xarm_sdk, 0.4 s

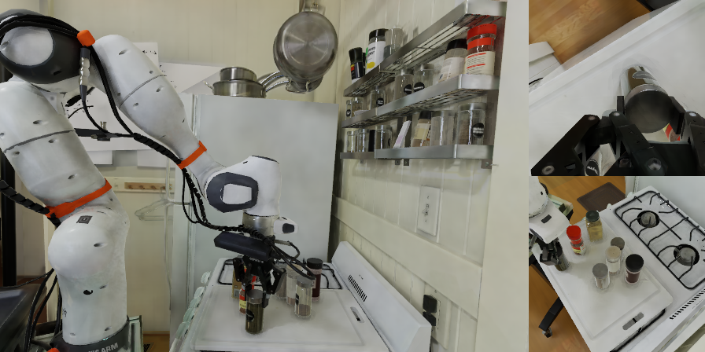R 341 -41 118, 1 1 -100, -56 83 0, 45. Camera 75 -609 467, 43 90 -7, 90 -42 5
arm.set_servo_cartesian([341.4, -41.3, 117.8, 179.8, 0.5, -145.8])
arm.set_gripper_position(440)

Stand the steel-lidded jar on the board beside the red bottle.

arm.set_servo_cartesian([341.6, -41.8, 117.7, 180.0, 0.4, -145.6])
arm.set_gripper_position(115)
